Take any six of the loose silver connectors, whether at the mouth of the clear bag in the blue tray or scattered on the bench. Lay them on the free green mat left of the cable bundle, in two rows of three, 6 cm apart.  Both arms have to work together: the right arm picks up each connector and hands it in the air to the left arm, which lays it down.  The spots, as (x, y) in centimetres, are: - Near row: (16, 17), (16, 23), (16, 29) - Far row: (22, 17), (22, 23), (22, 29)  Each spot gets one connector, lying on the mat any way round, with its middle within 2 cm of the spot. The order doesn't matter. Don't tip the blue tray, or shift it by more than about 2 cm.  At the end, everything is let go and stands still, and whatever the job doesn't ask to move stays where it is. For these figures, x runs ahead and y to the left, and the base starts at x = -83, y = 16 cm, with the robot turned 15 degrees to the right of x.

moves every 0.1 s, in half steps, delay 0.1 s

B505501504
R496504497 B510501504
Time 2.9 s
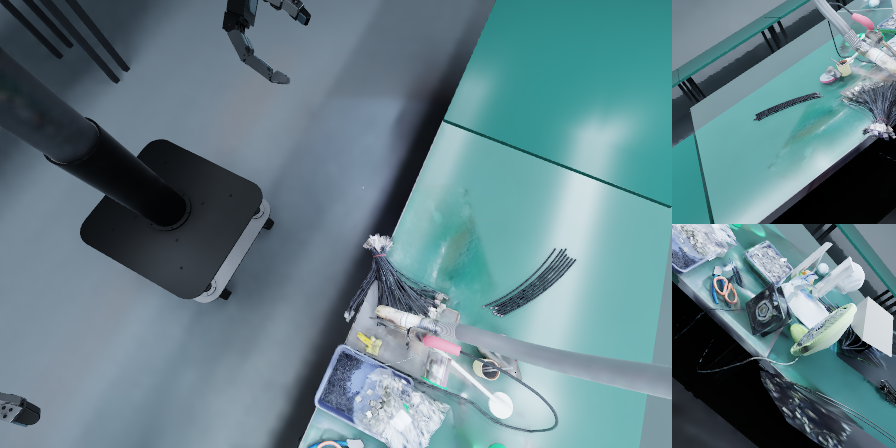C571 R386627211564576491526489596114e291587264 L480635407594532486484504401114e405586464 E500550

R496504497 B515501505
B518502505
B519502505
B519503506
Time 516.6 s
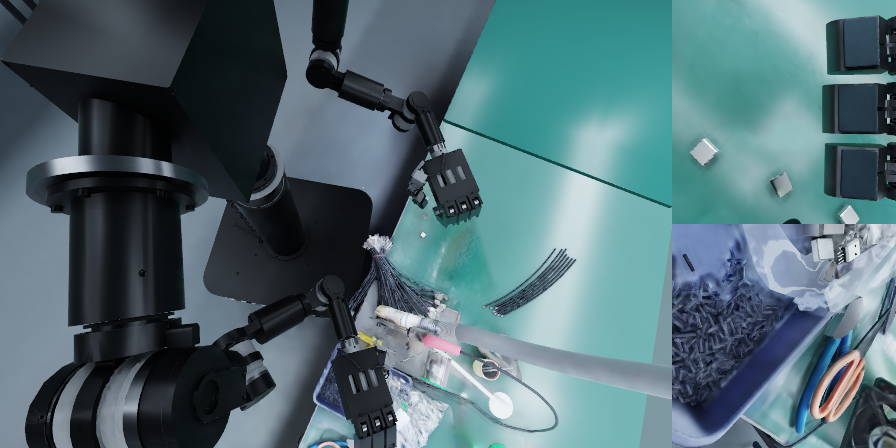C571 R515720207478594474536533587111e446672242 L569714332502599512583505444023e491667414 E500550

R517486515526520486500
R521488520531524483493
R523488522533526481493
R518492517525520484500
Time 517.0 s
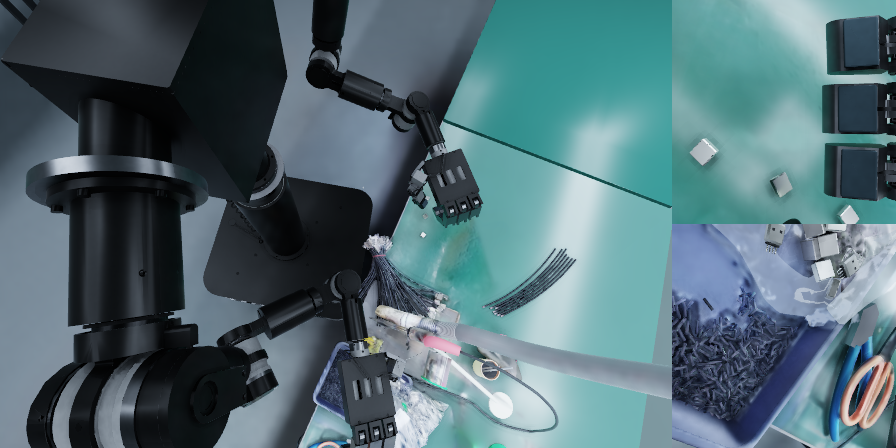C571 R519717211487599498554508584103e450672244 L569714332502599512583505444023e491667414 E500550

R512494510516514490500
R507496505507506496500
hold
hold
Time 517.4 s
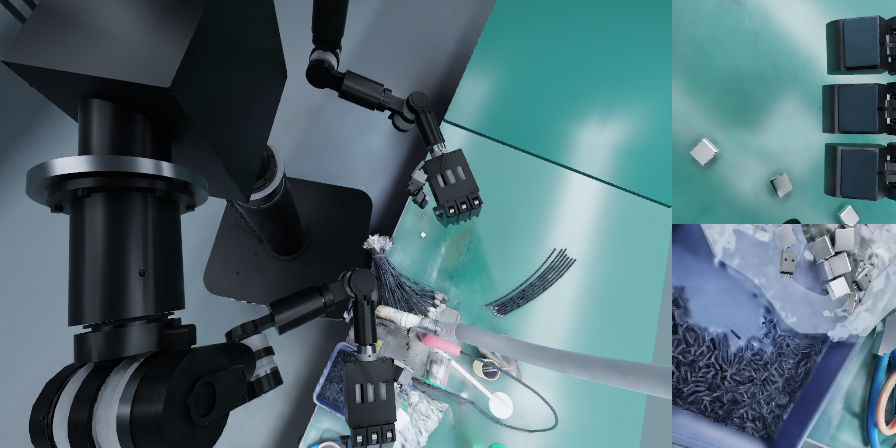C571 R521716212491599506559500581103e453671246 L569714332502599512583505444023e491667414 E500550

hold
R499502496494496501487
R498506492489490504487
R499510486478480511471
R500514480468474515469
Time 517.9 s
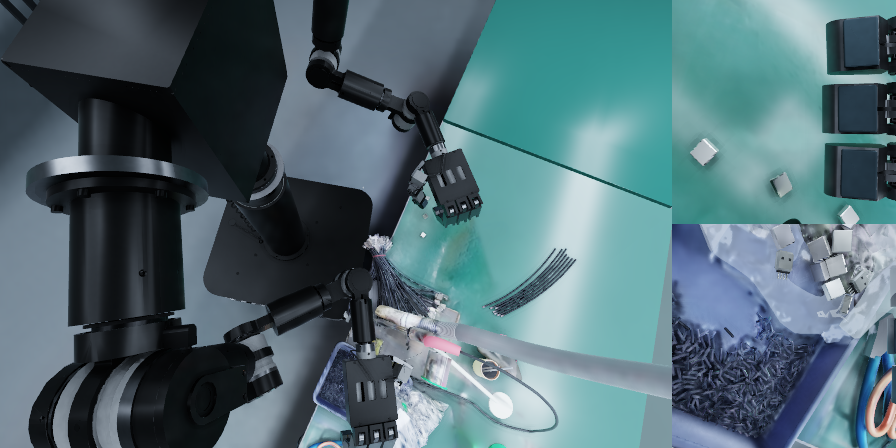C571 R521717211488599499554507584071e452671245 L569714332502599512583505444023e491667414 E500550

R500516480468474513477
R497518478468474513472
R497522486479484508500
R501522494493494504495
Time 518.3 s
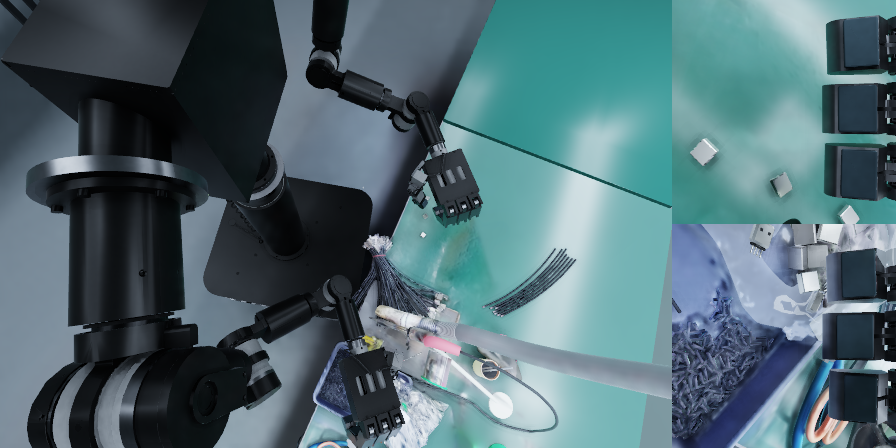C571 R520721207481595474537531588030e449672242 L569714332502599512583505444023e491667414 E500550

R502518500
R500512500
R500506500
hold
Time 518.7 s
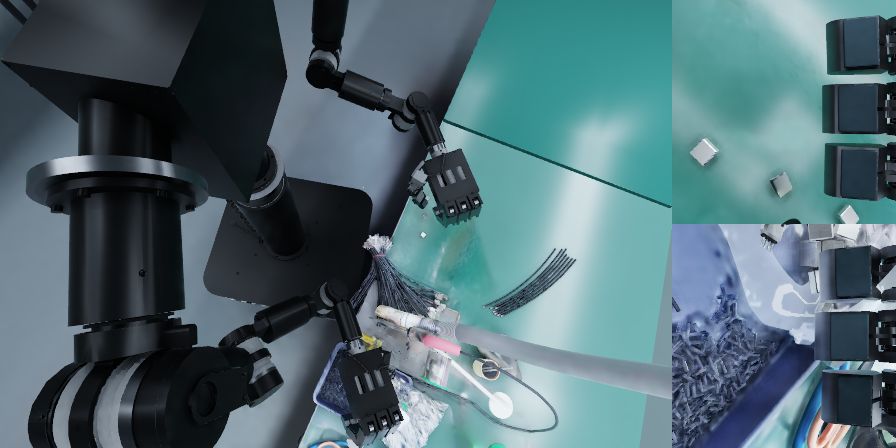C571 R520725206481594472535533588024e450672243 L569714332502599512583505444023e491667414 E500550

hold
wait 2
R502500500498498500500
R502502500
R500502500
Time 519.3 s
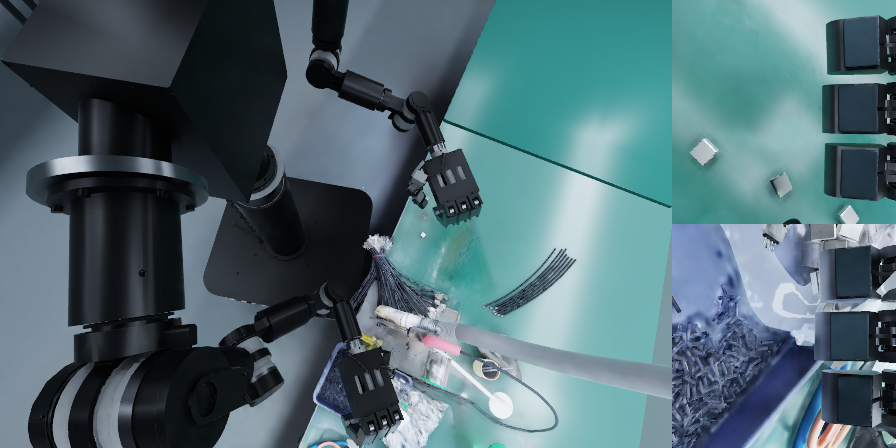C571 R520725206481594471534534588024e450672243 L569714332502599512583505444023e491667414 E500550

R500502502
R500504500
R500504500
R500500500
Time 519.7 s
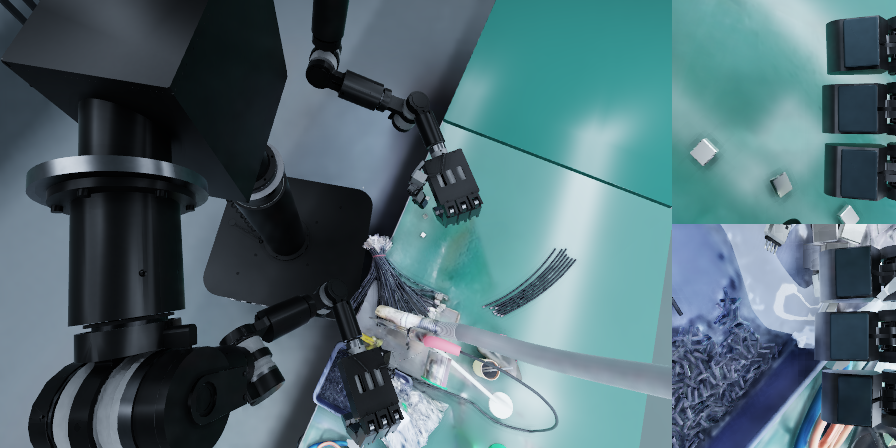C571 R520725206481594471534534588024e450672243 L569714332502599512583505444023e491667414 E500550

R500500500
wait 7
R501500506500496500500
R500500510500490500500
R498502509500488500500
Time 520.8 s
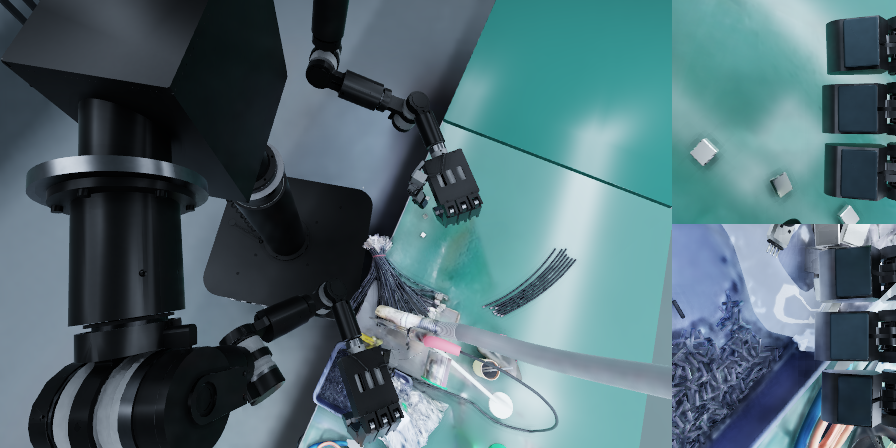C571 R521726207482594471532534589024e450672243 L569714332502599512583505444023e491667414 E500550

R496502509500488500500
R496500509500488500500
R496500509500488500500
R493502508500488500500
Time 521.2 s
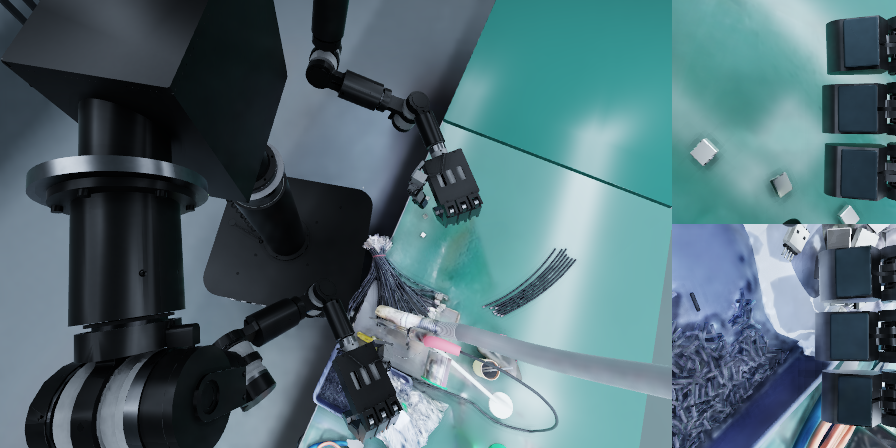C571 R520726209485594469524534591024e445672240 L569714332502599512583505444023e491667414 E500550

R493500508500488500500
R496500503500492500500
R496502503500494500500
R495500503500492500500
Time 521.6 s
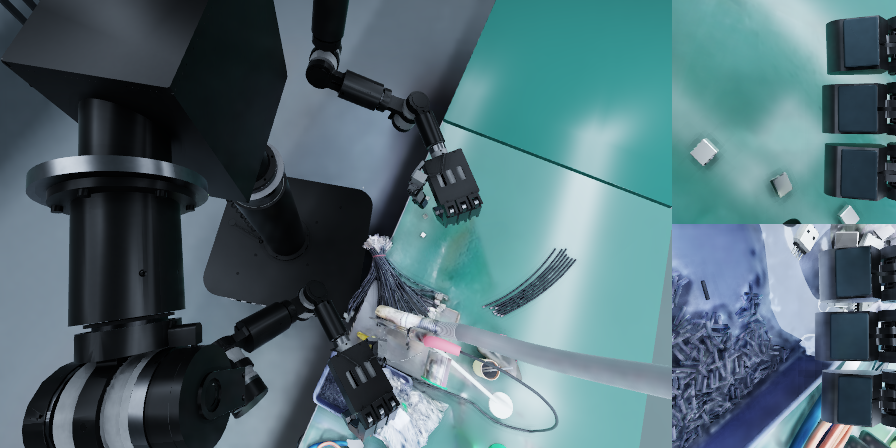C571 R519726210487594468517534593024e440672237 L569714332502599512583505444023e491667414 E500550

R495500503500492500500
R494500501500494500500
R494500501500494500500
R495502503500494502500
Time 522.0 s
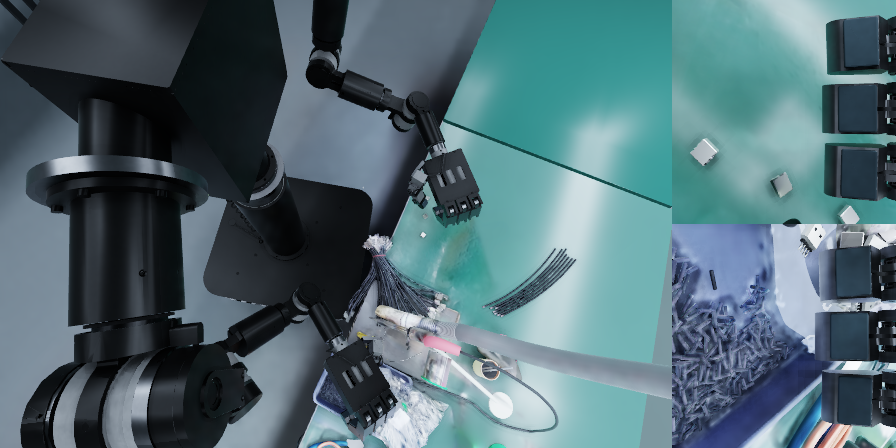C571 R518726211489594468512534593024e437672235 L569714332502599512583505444023e491667414 E500550

R496500503498494502500
R496500501500494500500
R494500501500494500500
R494500501500494500500
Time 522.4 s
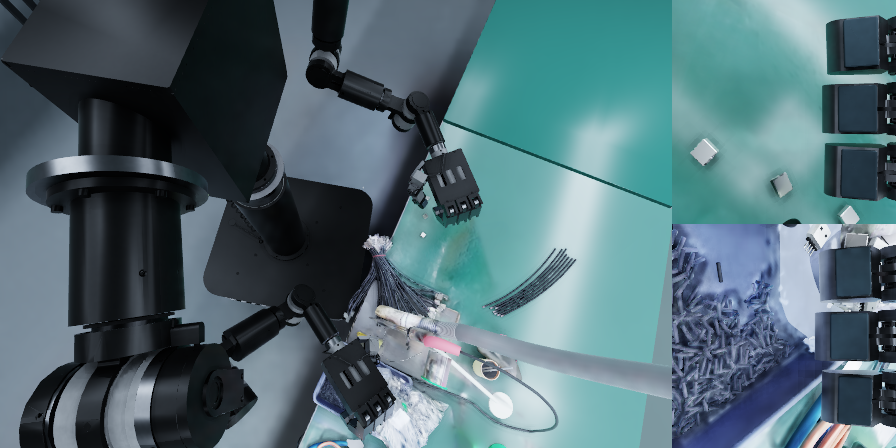C571 R517726212490594467508533594024e435672232 L569714332502599512583505444023e491667414 E500550

R496502501500494500500
hold
R496500501500496500500
R495500503
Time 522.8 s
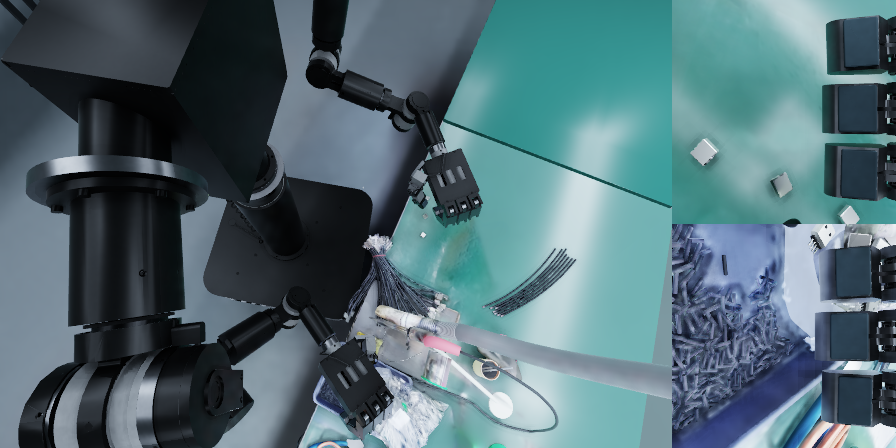C571 R517726212492594467504533594024e433672230 L569714332502599512583505444023e491667414 E500550

R494500501500494500500
R496500503500494500500
hold
hold
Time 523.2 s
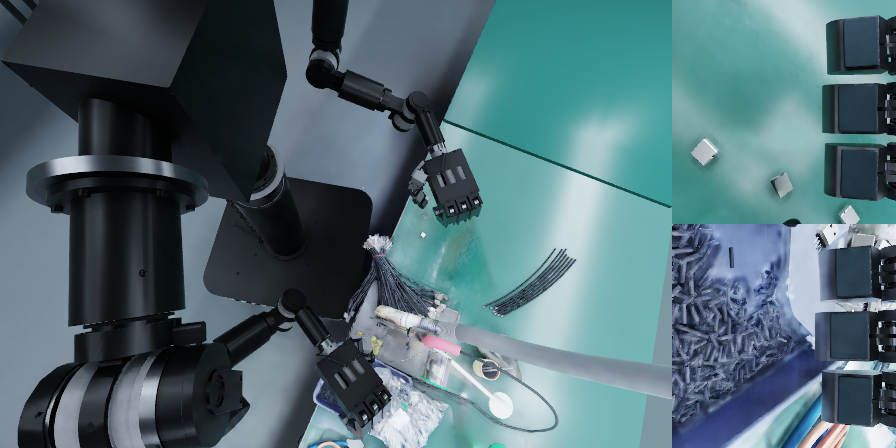C571 R516726212493594467501533594024e431671229 L569714332502599512583505444023e491667414 E500550

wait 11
R500496500
R500490500
R500484500502504500500
R502480502504508499500
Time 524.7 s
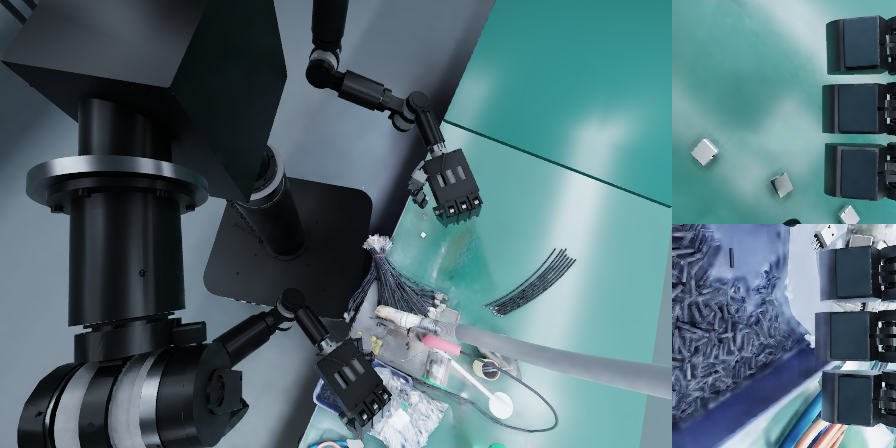C571 R516725213493594467501533594024e431671229 L569714332502599512583505444023e491667414 E500550

R505484505513524495500
R508488509521538494500
R511490512525542495500
R511492512525544495500
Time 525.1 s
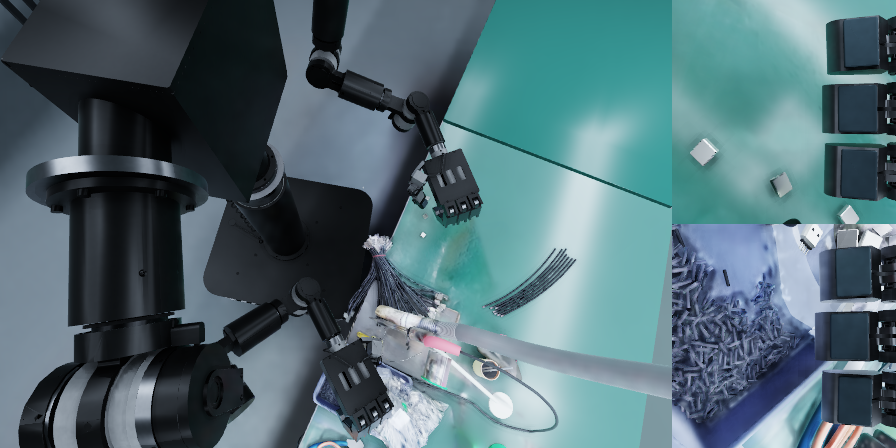C571 R516722213489597479521522595024e436672236 L569714332502599512583505444023e491667414 E500550

R511492512525546493500
R513490514525546493500
R508494511520534496500
R508494507514524497500
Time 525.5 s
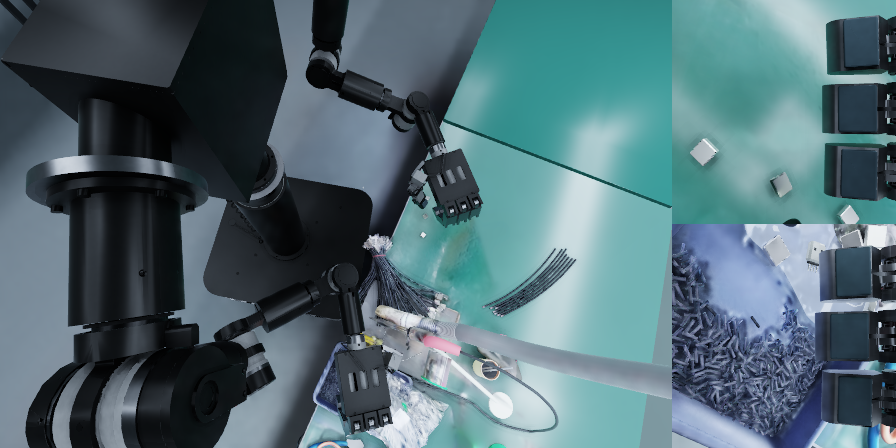C571 R519720216491600501552504585024e448671247 L569714332502599512583505444023e491667414 E500550

R503496504508514498500
hold
hold
hold
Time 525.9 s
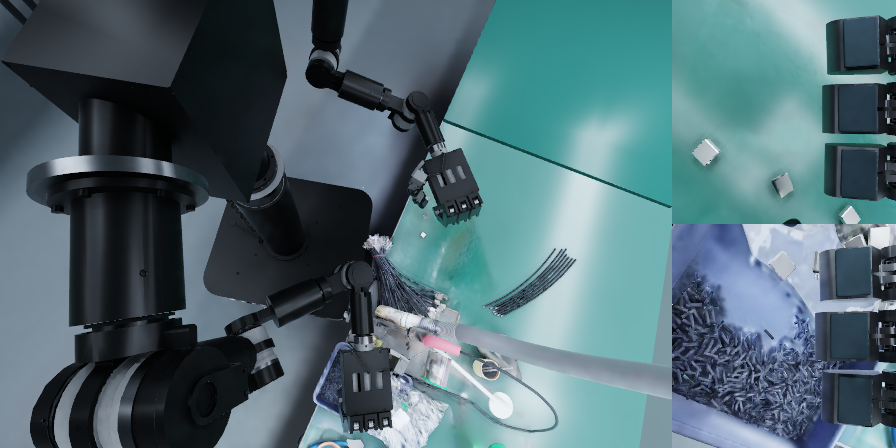C571 R520719217492599507559499581024e452671250 L569714332502599512583505444023e491667414 E500550

hold
R495514495499502496500
R488528492498504492500
R488534492497504495500
R493534495497504496500
R494526499
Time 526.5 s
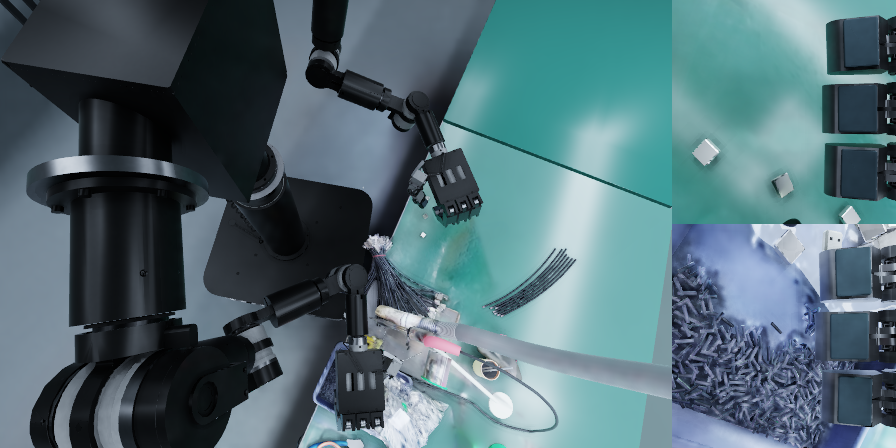C571 R518725215496600505561498579024e452671250 L569714332502599512583505444023e491667414 E500550

R498516500
R502512500
R502508500
hold
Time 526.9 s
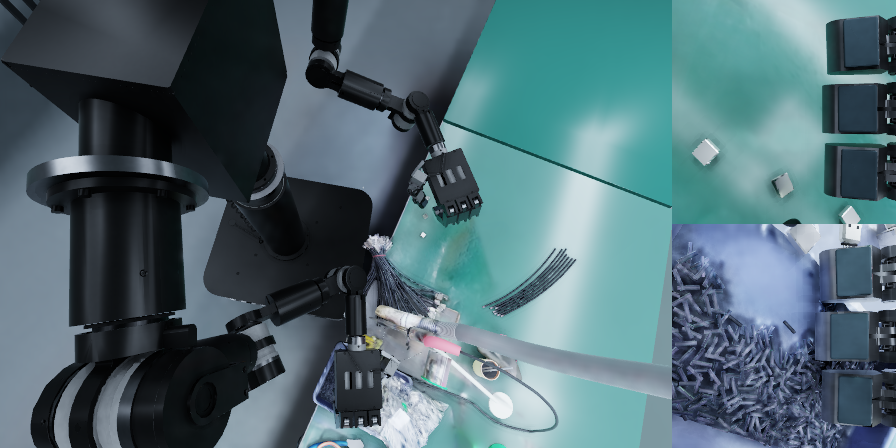C571 R517729215496600505562499579024e453670251 L569714332502599512583505444023e491667414 E500550

hold
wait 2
R500500500498498502500
R502498498497498505500
R502500498496500503493
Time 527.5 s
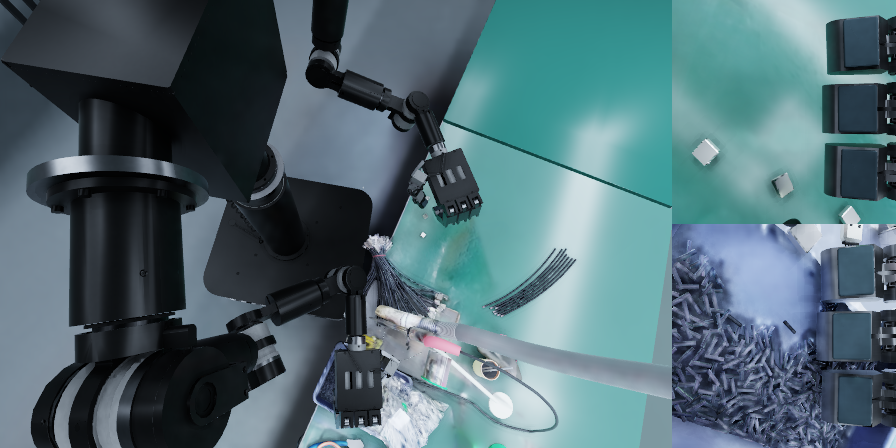C571 R517729215494600504561500579024e454670251 L569714332502599512583505444023e491667414 E500550

R502502500498500500493
hold
hold
R499500504
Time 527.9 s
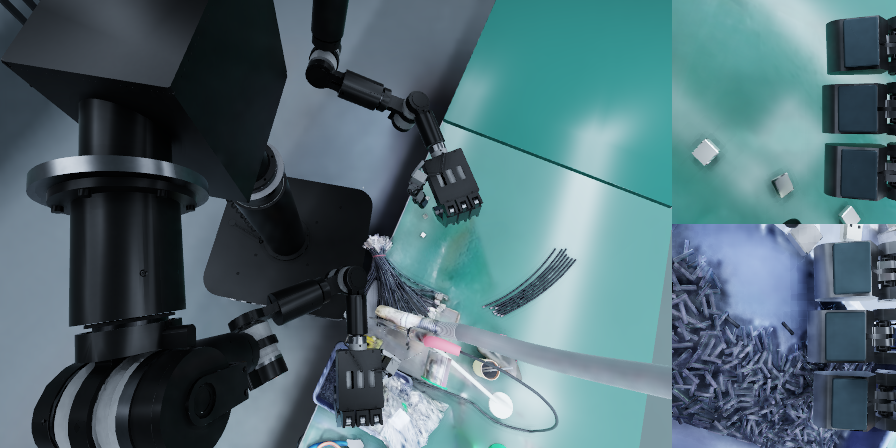C571 R517729215494600503561501579016e454670252 L569714332502599512583505444023e491667414 E500550

R496502509502500500500
R496502511504500497500
R496502511
R497500507
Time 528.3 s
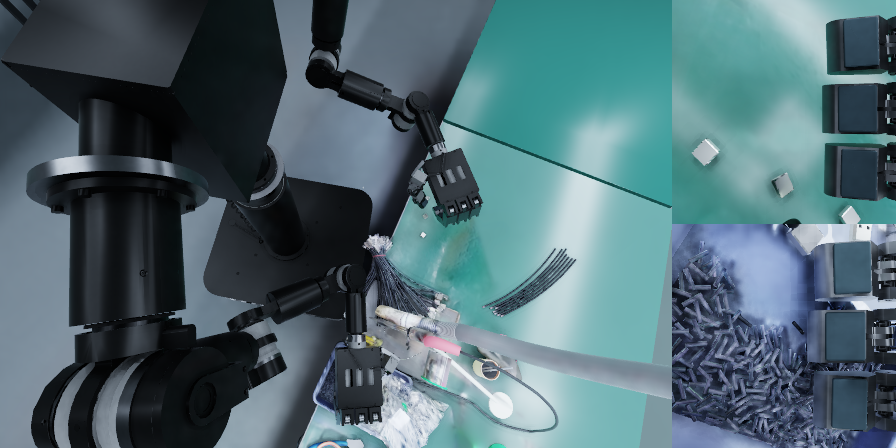C571 R517729216495600504561500579016e454670252 L569714332502599512583505444023e491667414 E500550

hold
R500500500500500500508
R500498498500500500508
hold
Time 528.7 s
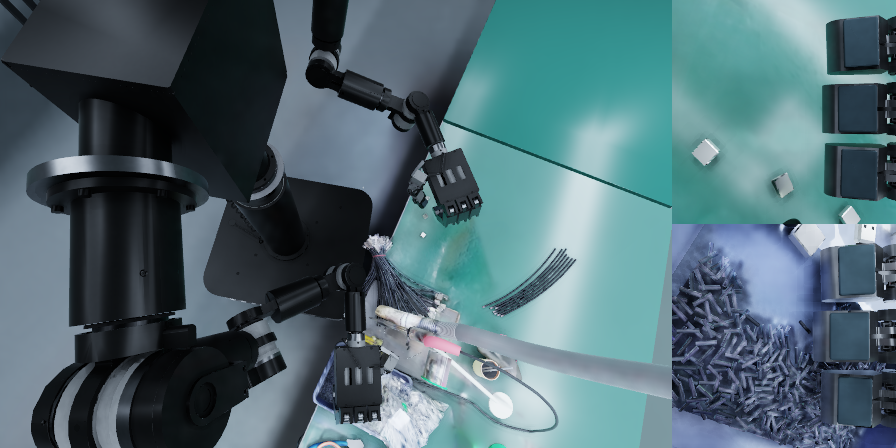C571 R517729217496600504561499579023e454670252 L569714332502599512583505444023e491667414 E500550

hold
hold
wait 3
R502500498504498499500
R501502494505498497500
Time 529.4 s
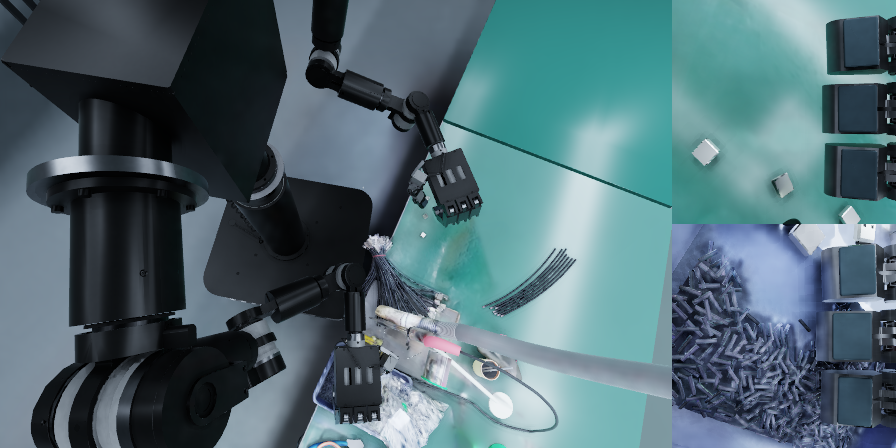C571 R517729217496600505561499579023e453670252 L569714332502599512583505444023e491667414 E500550

R499504494507498494500
R500504498509498494500
R500504500507500494500
R500502500505500497500
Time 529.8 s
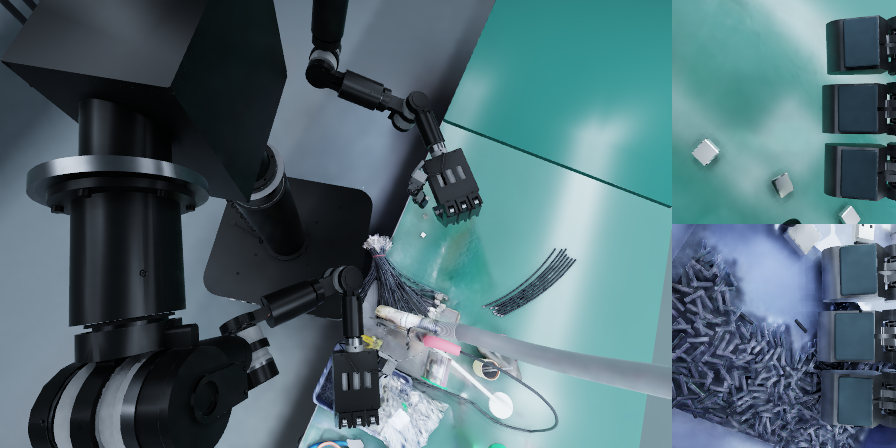C571 R517729216499600510560493580023e450671250 L569714332502599512583505444023e491667414 E500550

R500504502507500496489
R502506502507500494489
R502506502509500494500
R502504502511498494500
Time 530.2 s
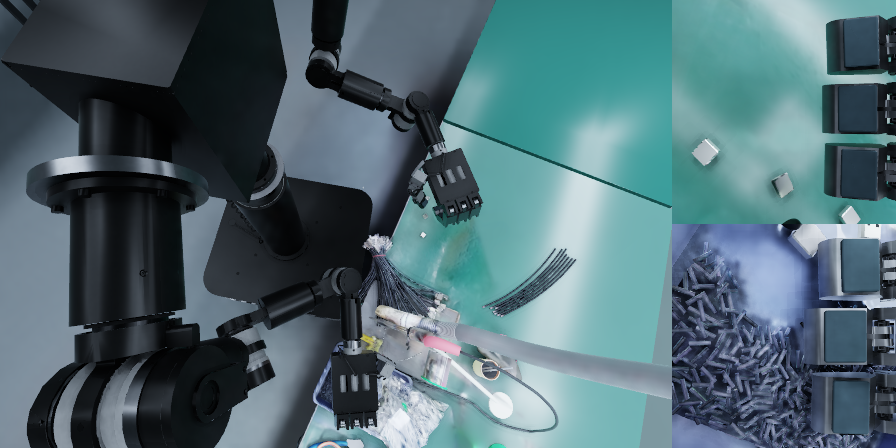C571 R517730216503599514560487579010e448671249 L569714332502599512583505444023e491667414 E500550

R500502502509498494500
R500502500509500494500
R500502500505500497500
hold
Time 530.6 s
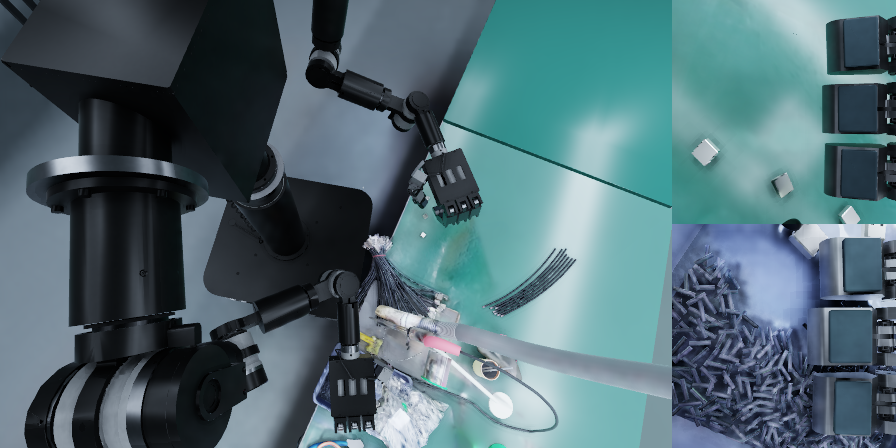C571 R517731217507598520559480578010e445671247 L569714332502599512583505444023e491667414 E500550

hold
hold
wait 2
R500496500495500503517
R500492500488500509517
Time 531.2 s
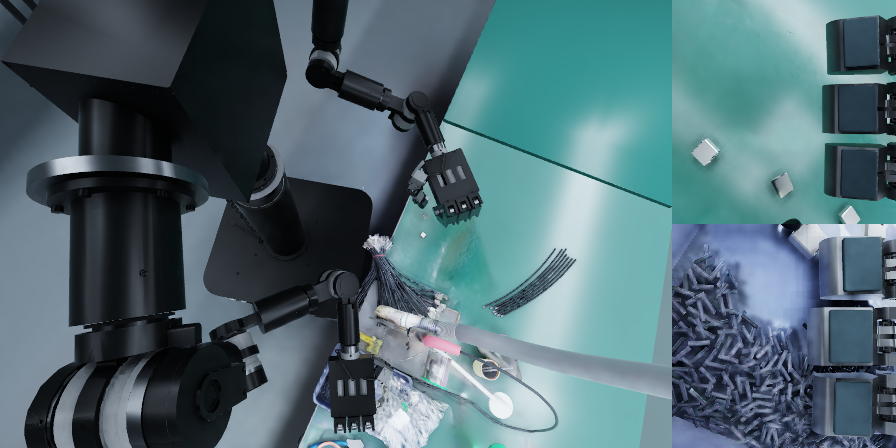C571 R517730217507598520559480578019e445671247 L569714332502599512583505444023e491667414 E500550

R500500500500500500506
R500500500500500500500
R496500499495500505500
R500496502
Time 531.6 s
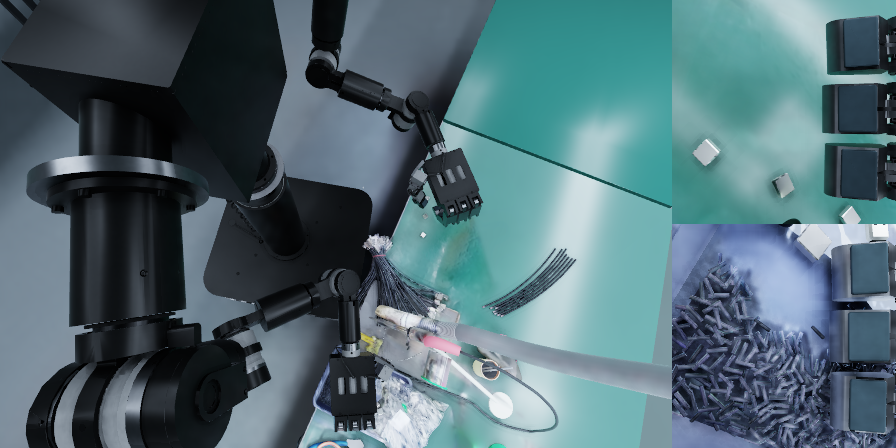C571 R517730216506599516560484579026e447671248 L569714332502599512583505444023e491667414 E500550

hold
hold
hold
R498494498493498506500
R497490496487498509500
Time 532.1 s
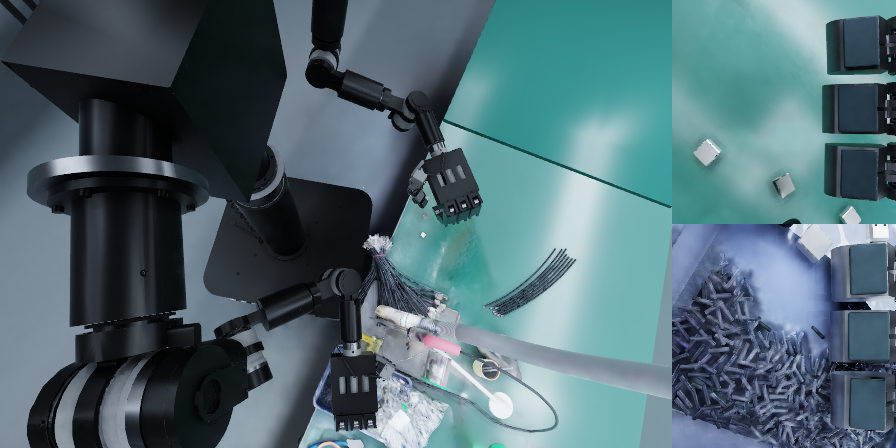C571 R517730216503599515560486579026e448671249 L569714332502599512583505444023e491667414 E500550

R500488498487498509500
R502488500489500508500
R502494500495500503500
hold
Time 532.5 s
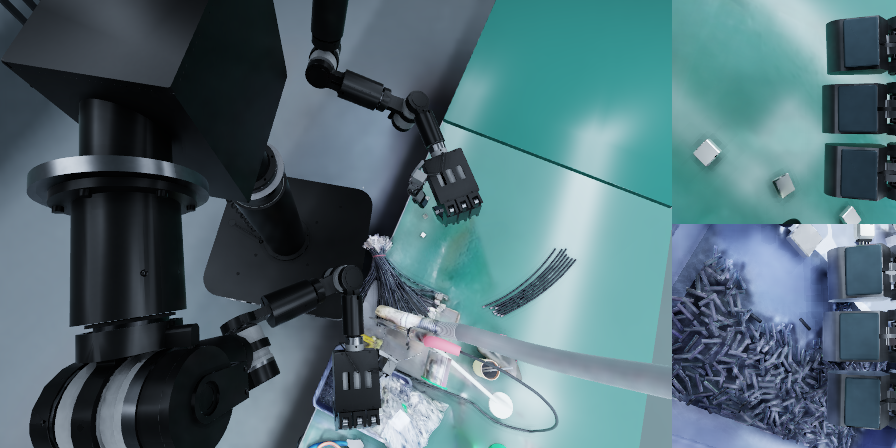C571 R517728216497600507560496580026e450671250 L569714332502599512583505444023e491667414 E500550

hold
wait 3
R500492500
R500484500
R504472497500500500517
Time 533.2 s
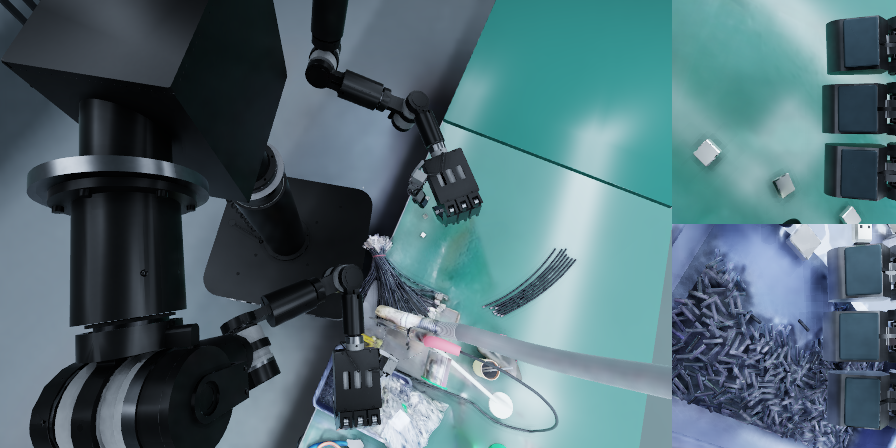C571 R517727216497600507560497580026e451671250 L569714332502599512583505444023e491667414 E500550

R505462495500500502517
R515460485501500504540
R524460477499498506540
R521468481499498504540
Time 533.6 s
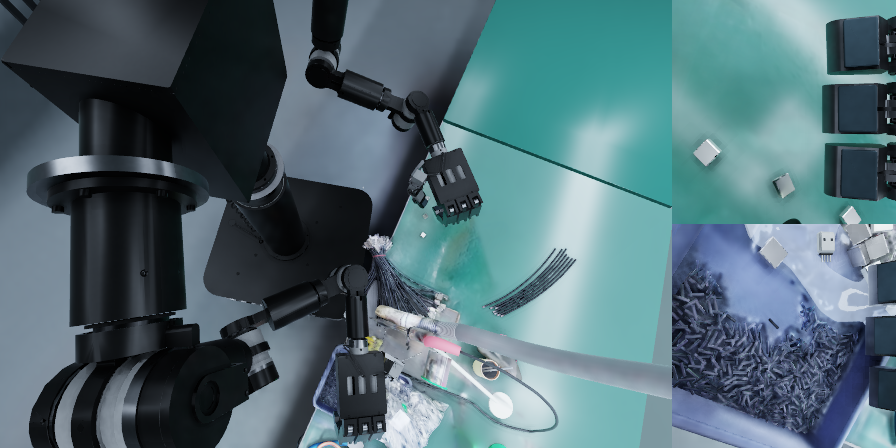C571 R518719214493600507559499581077e451671248 L569714332502599512583505444023e491667414 E500550

R516480489500500502531
R507490493500500500510
R502498498
hold
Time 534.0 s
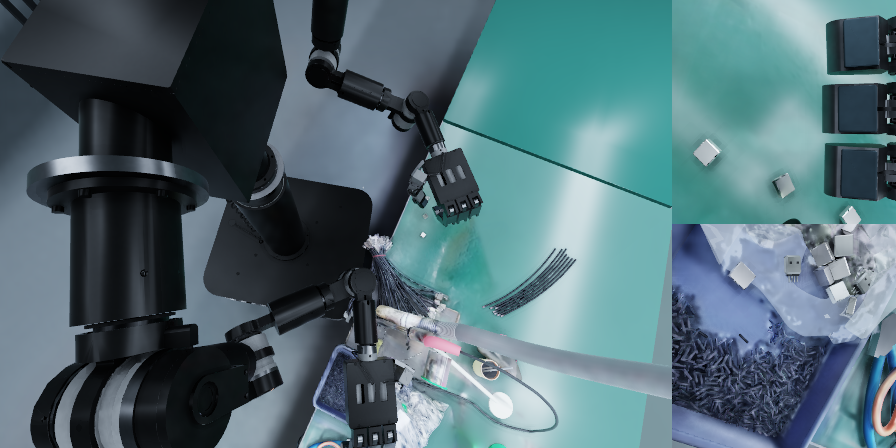C571 R521715212492599506559500581113e453671246 L569714332502599512583505444023e491667414 E500550

hold
hold
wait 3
R491510506502500498460
R482520512505500493460
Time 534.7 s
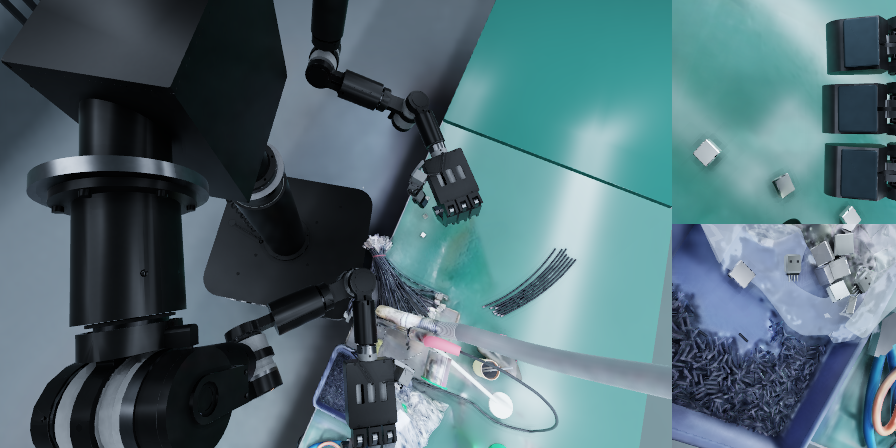C571 R521716212492600506559499581090e452671246 L569714332502599512583505444023e491667414 E500550

R477536515505500493461
R477546517503500495460
R486538511502500500505
R496528503
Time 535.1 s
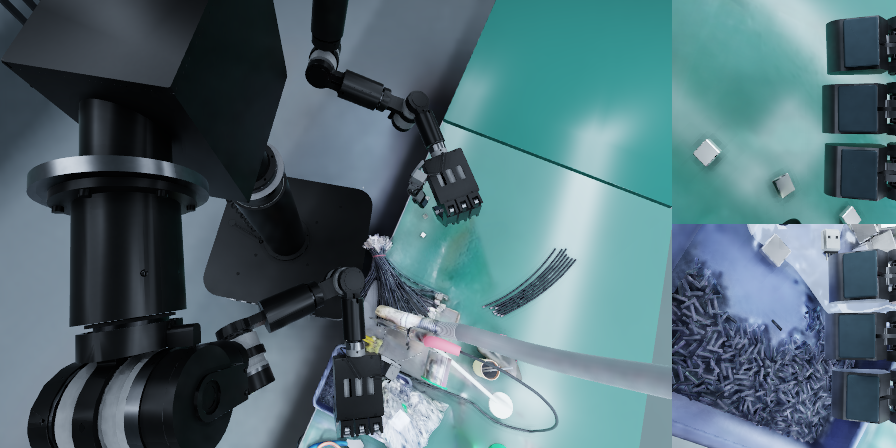C571 R516724215497600509559495581026e448671247 L569714332502599512583505444023e491667414 E500550

R500520502
R500516500
R500512500
R500506502
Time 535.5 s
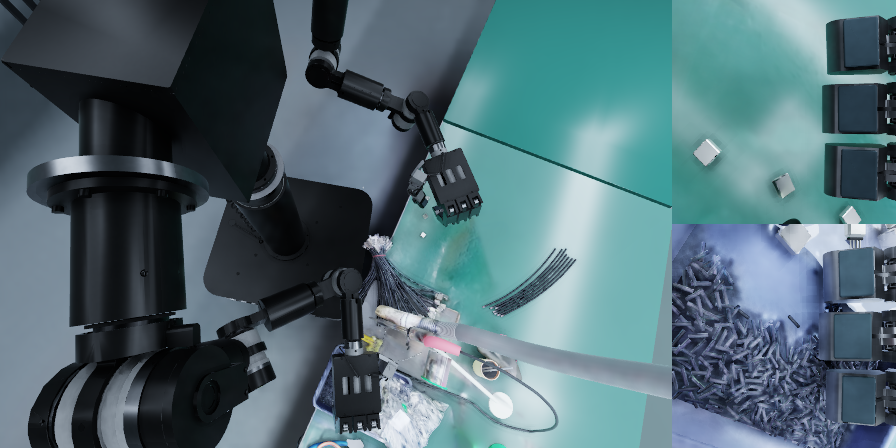C571 R516728215496600509559495581027e449671248 L569714332502599512583505444023e491667414 E500550

R500502502
hold
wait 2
R500504502500500498494
R502506502500500498494
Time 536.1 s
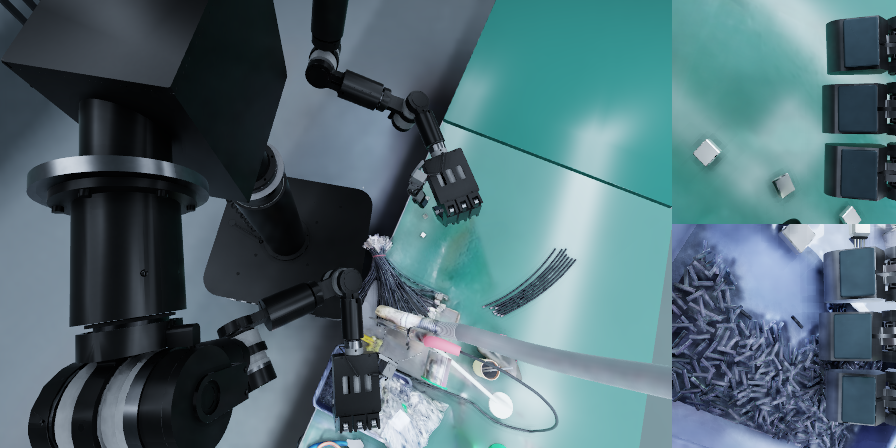C571 R516729215497600509559495581023e449671248 L569714332502599512583505444023e491667414 E500550

R500506502
R500504502
R500504498502500498500
R497504496
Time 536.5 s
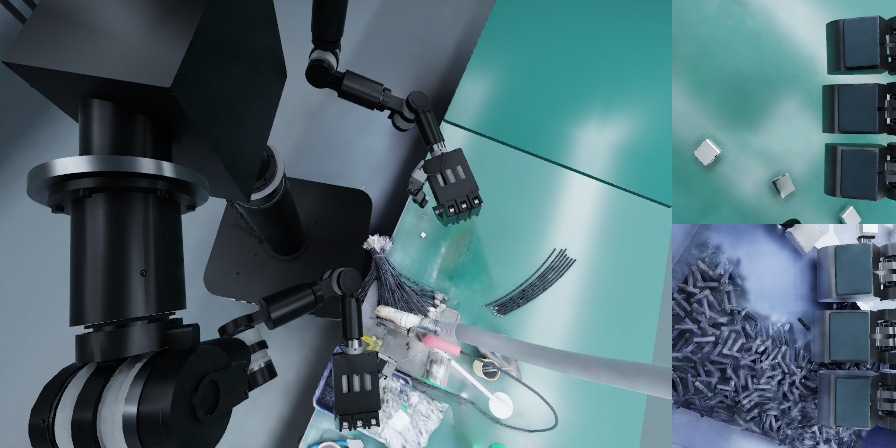C571 R516730215497600509559494581019e449671249 L569714332502599512583505444023e491667414 E500550

R497504496504500497500
R497502496
R500502498504500499500
hold
